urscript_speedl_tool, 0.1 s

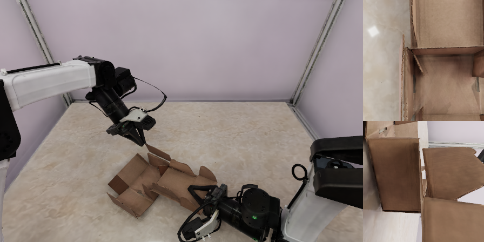R 30 495 288, -79 15 60, -14 -99 7, 1. L -124 431 411, 51 82 -26, -51 5 -86, 3. Camera 580, 0 65 76, 100 0 0

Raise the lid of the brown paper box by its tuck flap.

speedl(in_tool([0.000, 0.000, 0.000, 0.00, 0.00, 0.00]), a=5) # right
rq_move(255) # right
speedl(in_tool([-0.034, 0.025, -0.023, -0.06, -0.06, -0.04]), a=5) # left
rq_move(255) # left
